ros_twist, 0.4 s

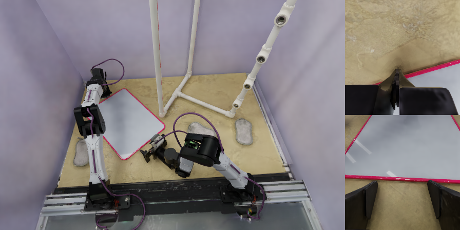R 264 131 17, 70 71 -6, 71 -70 -2, 89. L 620 404 18, 57 24 -79, 39 -92 0, 0. Camera -158 10 915, 56 -2 -83, -5 -100 -2

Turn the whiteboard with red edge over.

right_twist: {linear: {x: 0.006, y: 0.008, z: 0.011}, angular: {x: 0.03, y: -0.03, z: 0.01}}
right_gripper: {position: 0.089}
left_twist: {linear: {x: -0.004, y: -0.003, z: 0.005}, angular: {x: -0.01, y: 0.01, z: 0.00}}
left_gripper: {position: 0.000}
